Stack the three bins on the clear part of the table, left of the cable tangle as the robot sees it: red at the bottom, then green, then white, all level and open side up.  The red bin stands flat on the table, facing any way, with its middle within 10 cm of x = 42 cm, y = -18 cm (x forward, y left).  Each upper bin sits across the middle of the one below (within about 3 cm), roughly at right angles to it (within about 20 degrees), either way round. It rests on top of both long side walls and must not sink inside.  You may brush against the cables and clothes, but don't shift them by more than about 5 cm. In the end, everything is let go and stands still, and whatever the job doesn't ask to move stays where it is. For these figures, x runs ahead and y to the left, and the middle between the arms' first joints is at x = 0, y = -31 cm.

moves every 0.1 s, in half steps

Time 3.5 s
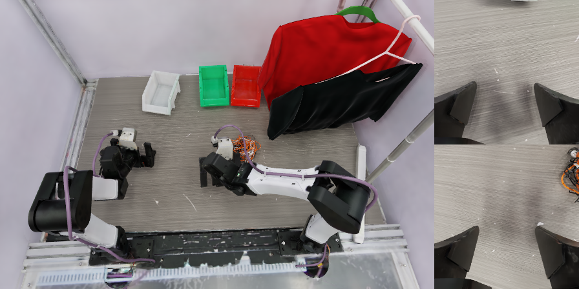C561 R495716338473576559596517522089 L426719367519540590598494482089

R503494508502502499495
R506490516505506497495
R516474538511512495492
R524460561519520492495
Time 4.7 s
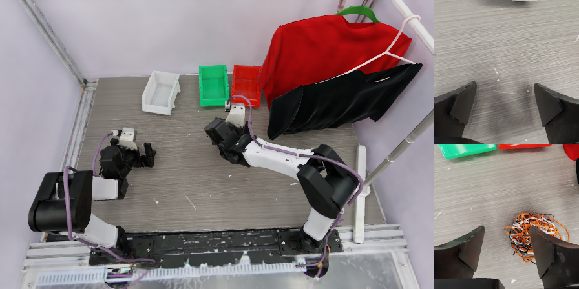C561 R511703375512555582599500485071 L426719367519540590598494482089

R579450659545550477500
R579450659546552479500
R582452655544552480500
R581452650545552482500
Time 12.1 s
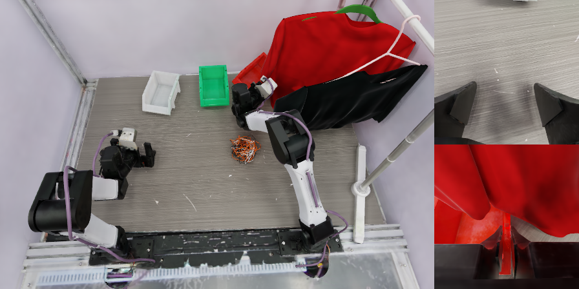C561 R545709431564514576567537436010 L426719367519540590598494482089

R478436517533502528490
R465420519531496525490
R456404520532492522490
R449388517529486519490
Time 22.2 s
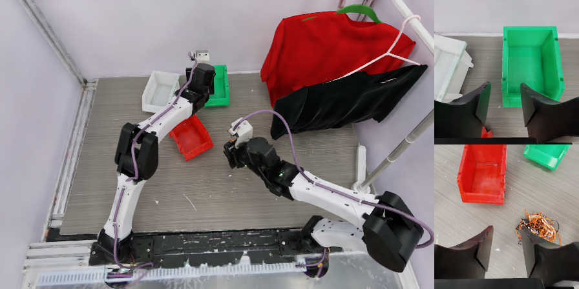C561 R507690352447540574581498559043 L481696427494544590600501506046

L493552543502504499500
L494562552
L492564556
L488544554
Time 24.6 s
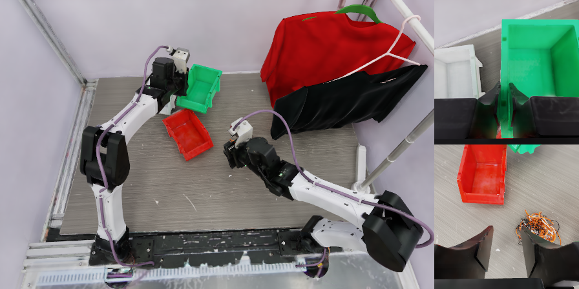C561 R507690352447540574581498559043 L467688417534550580592498461010

L473450352508586494491
L473458347510584493491
L473456345513582491491
L483462355512572489491
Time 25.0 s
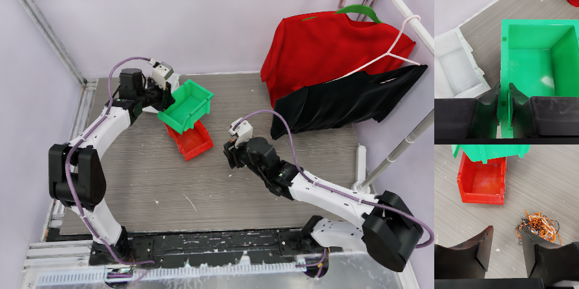C561 R507690352447540574581498559043 L457685398559548565575497434010

L492472366511566491491
L505482393506552491491
L512490413504542492491
L515494437500530493491
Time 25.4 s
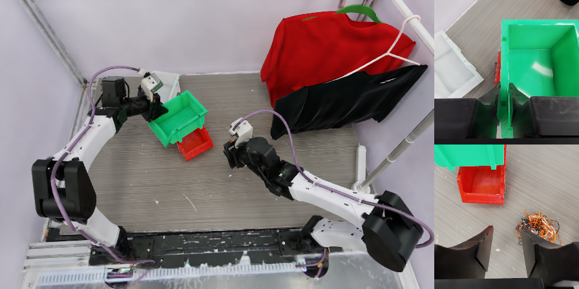C561 R507690352447540574581498559043 L454682387572544554560499420010

L515494451498520494491
L515490461498514494491
L514490467498510494491
L512490468497510492491
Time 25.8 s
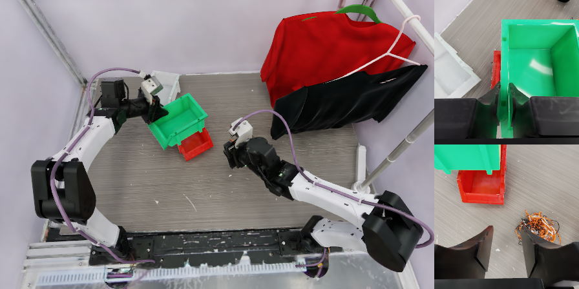C561 R507690352447540574581498559043 L455683385574544551557500418010

L512490468497508492491
L511490473498508494491
L508492483498504497491
L504498492
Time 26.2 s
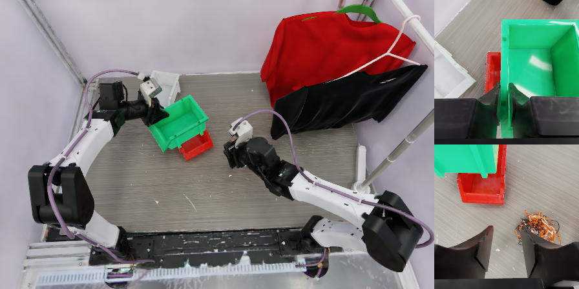C561 R507690352447540574581498559043 L456681382577541548554498416010

L502504496
L500506500
L500504500
hold
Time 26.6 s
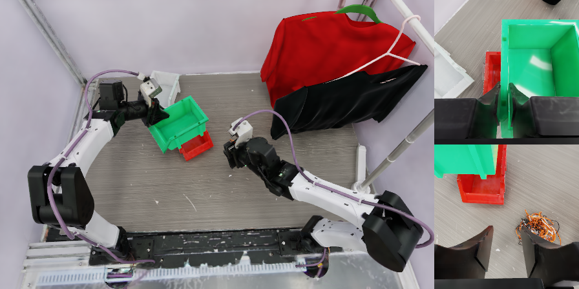C561 R507690352447540574581498559043 L456681381577542548554497416010

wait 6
L502506511
L507510517
L513522537497500502491
L517532558
L517540568498498504491
L517538565
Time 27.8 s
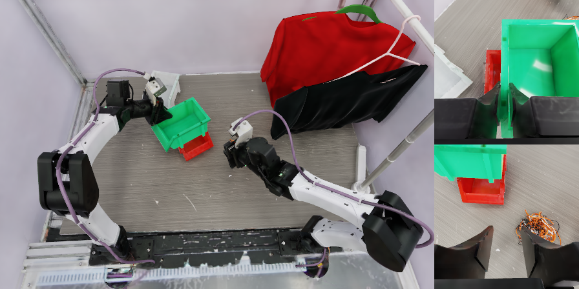C561 R507690352447540574581498559043 L458689386577545545553493416010

L511528548504496502491
L507520539508496502491
L503518529508496502491
L501522523506496501491
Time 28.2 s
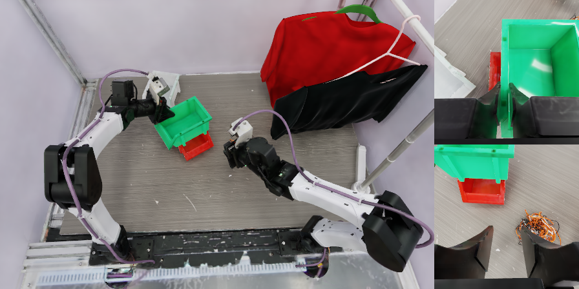C561 R507690352447540574581498559043 L459691389577544546553495416010

L501522516501496502521
L501524512498496501521
L501524509498498501519
L501522509
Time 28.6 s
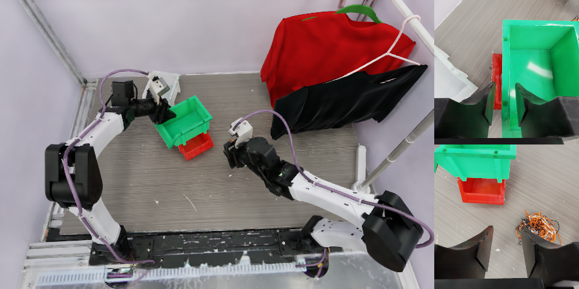C561 R507690352447540574581498559043 L459691390577543547553496416030

L502522506
L502522506
L501520504
L498504501
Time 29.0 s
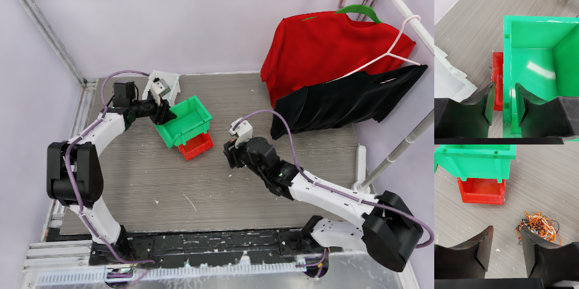C561 R507690352447540574581498559043 L459693391577544547554496416030

L494486499
L488460493500498500507
L481440489500498500507
L467422498501492502509
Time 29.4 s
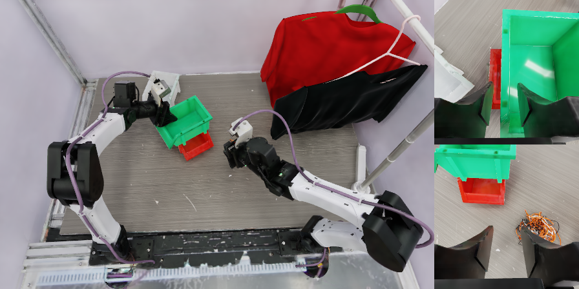C561 R507690352447540574581498559043 L459695390576546545554493416037

L459402511506488501505
L440404536508474502507
L426422552505462504500
L418452564501452504500
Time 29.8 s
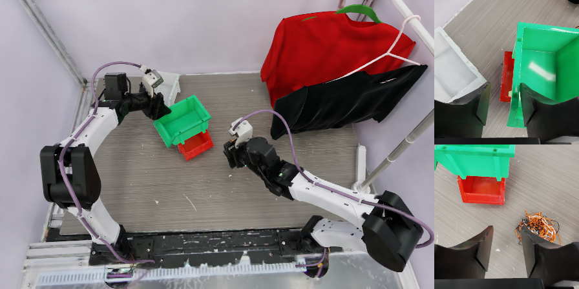C561 R507690352447540574581498559043 L452686394571546553562494422044

L413470575499444506500
L404490590497436507500
L394510604497430507500
L387518609497426507500
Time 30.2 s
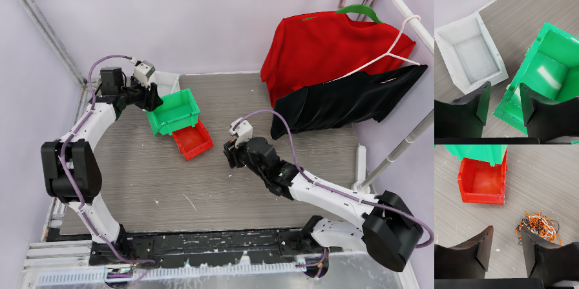C561 R507690352447540574581498559043 L442689405553552567581494441045

L383518609500424507500
L393504595503430508500
L404492586507438507500
L424478566509452506500
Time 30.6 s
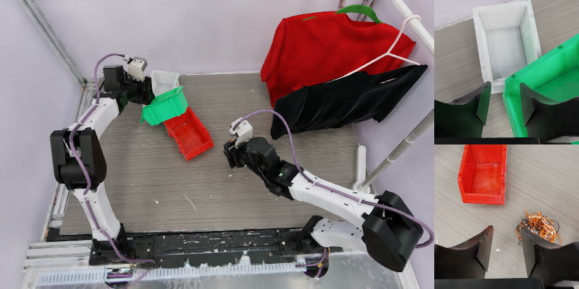C561 R507690352447540574581498559043 L430697416529557577595496468045

L438472551511464505500
L454466536511476502500
L466462528511484502500
L472462523511488502500
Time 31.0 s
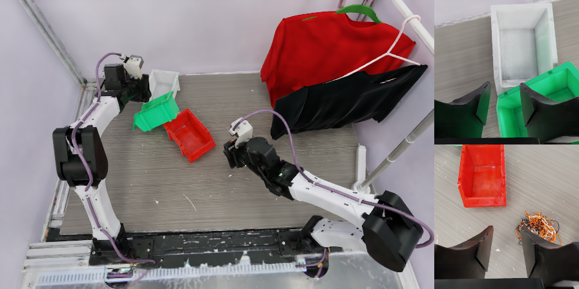C561 R507690352447540574581498559043 L426698419520558579597497477045

L477460523513492501500
L478462522511494502500
L480462521511494502500
L482466517510496501500
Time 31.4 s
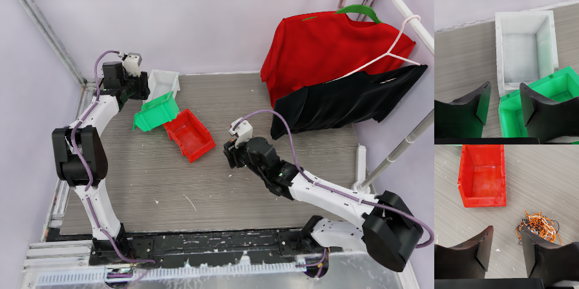C561 R507690352447540574581498559043 L425695421519556581598498479045

L488478511507496500500
L493492504
hold
hold
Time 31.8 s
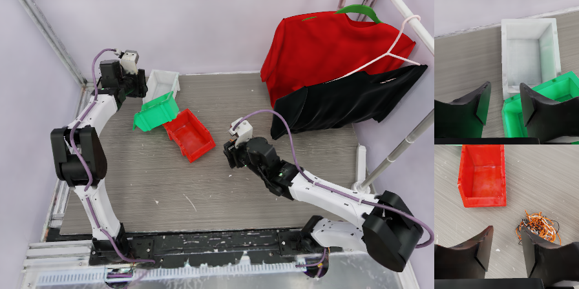C561 R507690352447540574581498559043 L423694422517554582598498481045

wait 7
R507502496497500499500 L508494497496498498500
R512502492493500497500 L513492494495496496500
R529506483486502493500 L528484488486490490500
R546510472479504487500 L542482479476486485500
R571512455468504481500 L558480471467482479500
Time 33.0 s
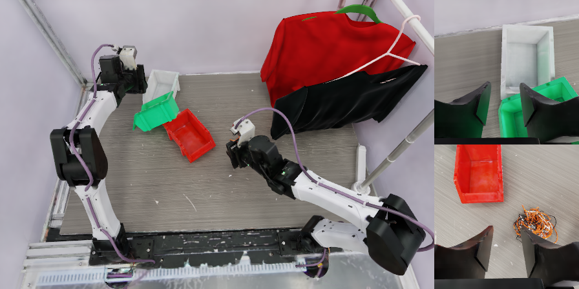C561 R510689351449545573581498558043 L425688423515554583599494486045

R587520439459506475500 L569486463461478473500
R606530424447508468500 L570508451452476472500
R616542411441508462500 L567526441445472472500
R627552396433508458500 L562534434443472473500
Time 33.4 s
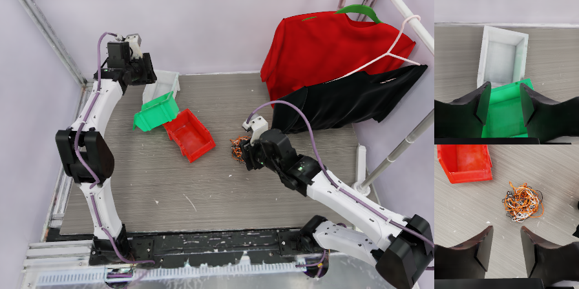C561 R524688346458562566584499554043 L436680421516562577598479497045

R634554384430508456500 L563530432442470474500
R626550382432506459500 L562534427444472477500
R615544385436504461500 L561536426445474479500
R589536402448500470500 L546546428451478485500
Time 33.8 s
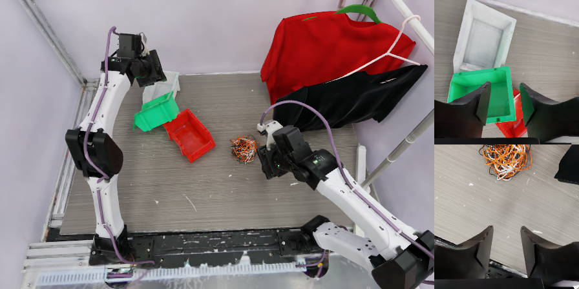C561 R540692335474583549588500547043 L446678415516572567594468512045

R568528418460498476500 L533546437457482490500
R542520441472494483500 L514544452466488496500
R526512456481494489500 L504536466476492499500
R515506468488494493500 L501530473482496502500
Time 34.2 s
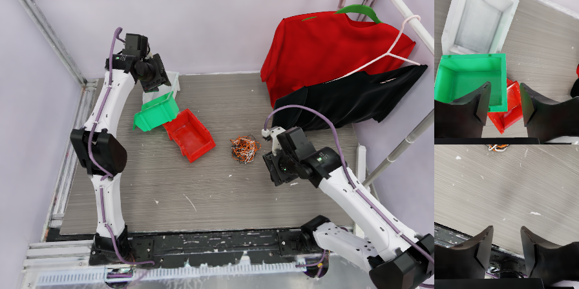C561 R545694329479589540588500547043 L449681411515579560591466522045

R512506475491496494500 L502526477485498503500
R512506478492496496500 L501524480488500503500
R510506479492496496500 L501524480488500503500
R509504482495496496500 L503520483491502504500
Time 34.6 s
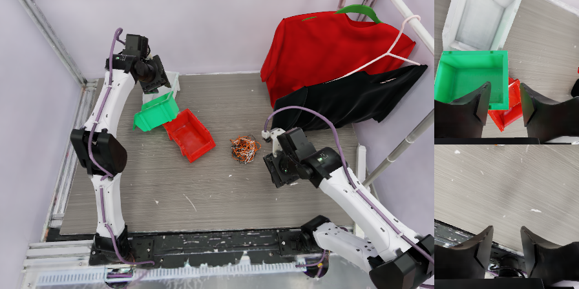C561 R546694327480591537588500548043 L448682409515580558591467523045

R507504488495498496500 L504518488492502503500
R504504492 L502516492494502502500
R502504496 L499512496
L497508499
